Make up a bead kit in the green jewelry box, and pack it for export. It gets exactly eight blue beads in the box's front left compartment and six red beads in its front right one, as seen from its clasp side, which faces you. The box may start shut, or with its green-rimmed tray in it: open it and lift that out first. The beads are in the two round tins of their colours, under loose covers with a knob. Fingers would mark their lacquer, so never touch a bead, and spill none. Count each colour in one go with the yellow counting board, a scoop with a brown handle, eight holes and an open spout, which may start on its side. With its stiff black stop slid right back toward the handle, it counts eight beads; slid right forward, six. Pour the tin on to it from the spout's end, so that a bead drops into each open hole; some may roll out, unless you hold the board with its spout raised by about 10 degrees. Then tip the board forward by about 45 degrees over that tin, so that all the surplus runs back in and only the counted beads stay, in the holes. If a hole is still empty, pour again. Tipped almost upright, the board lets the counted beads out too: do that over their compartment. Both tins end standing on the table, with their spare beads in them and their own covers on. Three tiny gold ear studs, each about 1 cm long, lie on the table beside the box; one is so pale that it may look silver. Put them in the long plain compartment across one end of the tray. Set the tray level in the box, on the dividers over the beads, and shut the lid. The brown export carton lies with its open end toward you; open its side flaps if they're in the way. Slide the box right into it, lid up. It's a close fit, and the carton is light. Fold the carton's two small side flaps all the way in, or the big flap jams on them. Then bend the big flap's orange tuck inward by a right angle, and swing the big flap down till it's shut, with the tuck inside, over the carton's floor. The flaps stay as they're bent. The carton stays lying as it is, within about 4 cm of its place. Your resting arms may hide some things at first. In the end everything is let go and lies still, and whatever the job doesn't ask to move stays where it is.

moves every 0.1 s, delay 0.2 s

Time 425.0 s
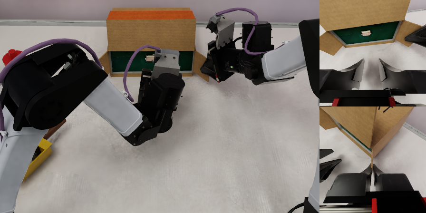C548 R530664433435542564570500571004 L498664415504525597599511494044

R503500503 L469485489491516499493
R503501503 L469493495491519500495
R503501503 L472498498491522501495
R503500503 L481501498493521501500
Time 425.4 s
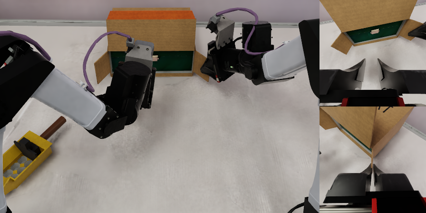C548 R530664433435542564570500571004 L485659412515533593598507482034

R503500503 L481502503495524501500
R503500503 L484501508497529500500
R503500502 L491499507499526500500
R503500502 L486497512501521499500
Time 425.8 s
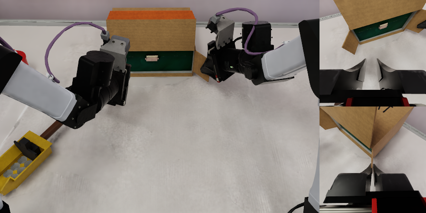C548 R530664433436542564571500571004 L475662414529541586594504466031

R503501502 L492497511502519498500
R503500502 L493498512502517498500
R503500502 L490499516503513498500
R503500502 L497494514504511499500
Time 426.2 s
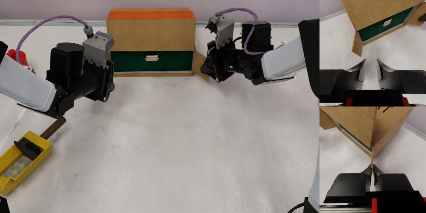C548 R530664434436542564571500571004 L466664418541543581589501454031

R502500502 L502490513505508499500
R502500502 L503488513505505499500
R502500502 L500489513504502499500
R502500502 L498492513503501499500
